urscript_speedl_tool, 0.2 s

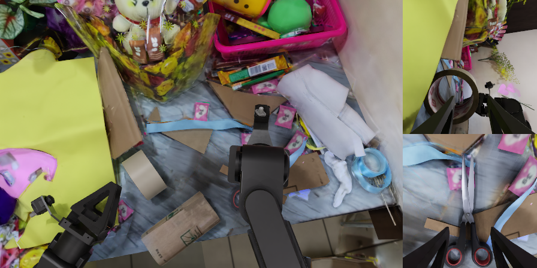R 105 592 147, 13 96 23, 99 -10 -11, 53. L -169 561 95, 53 -4 85, 9 -99 -9, 42. Camera 642, -1 94 34, 100 1 0

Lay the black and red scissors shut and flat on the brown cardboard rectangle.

speedl(in_tool([-0.016, -0.008, 0.011, 0.01, -0.05, -0.02]), a=5) # right
rq_move(120) # right
speedl(in_tool([-0.002, -0.003, 0.000, 0.00, 0.00, 0.00]), a=5) # left
rq_move(148) # left
